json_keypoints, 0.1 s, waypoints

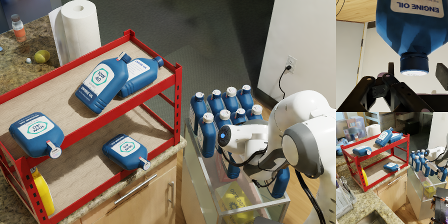R 138 -446 77, -59 -51 -63, 66 -75 -2, 63. Camera 198 617 1315, 24 -65 -72, -94 -35 0
{"arm": {"points": [208.5, -385.1, 153.5, 110.6, -414.5, 78.1, 166.0, -476.9, 76.7]}}

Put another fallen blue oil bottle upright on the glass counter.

{"arm": {"points": [259.4, -330.8, 210.4, 165.4, -375.9, 138.0, 228.8, -429.6, 136.9]}}
